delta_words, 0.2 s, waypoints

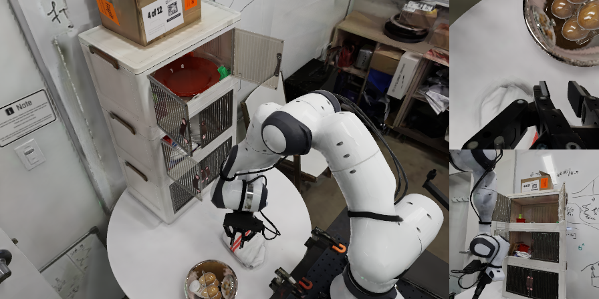R 47 1196 650, -13 92 -38, -98 -4 22, 27. Camera 1357, 0 72 69, 100 0 0

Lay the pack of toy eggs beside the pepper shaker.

R left 31 up 7 near 22 tipaway 7 ccw 7 tipright 4 open 1
